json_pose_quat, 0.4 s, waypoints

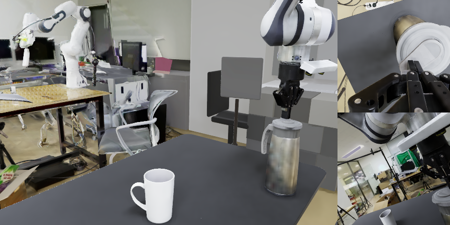R 377 -386 252, 1 -1 -100, 23 97 -1, 0. Camera 64 501 483, 66 -71 -25, -73 -68 0
{"arm": {"position": [0.377, -0.386, 0.252], "rotation": [0.005, 0.117, 0.993, -0.003], "gripper": 0.000}}

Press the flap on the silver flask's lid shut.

{"arm": {"position": [0.390, -0.337, 0.295], "rotation": [0.003, 0.180, 0.984, 0.001], "gripper": 0.040}}
